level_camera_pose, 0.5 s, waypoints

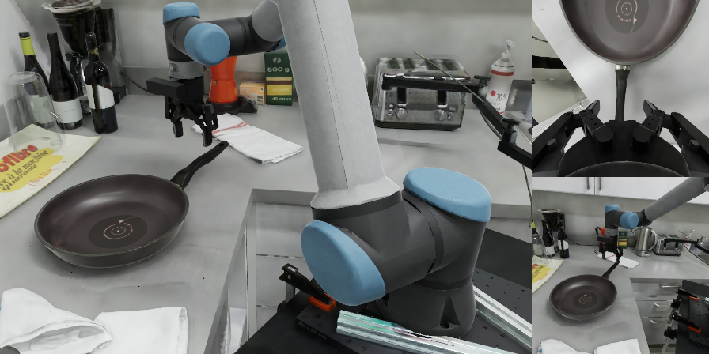R -173 473 1035, 1 100 0, -81 1 59, 85. Camera 613, 0 49 87, 100 0 0
R457618509501600500419501559085

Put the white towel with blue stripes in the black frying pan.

R440617466501600500442500581085
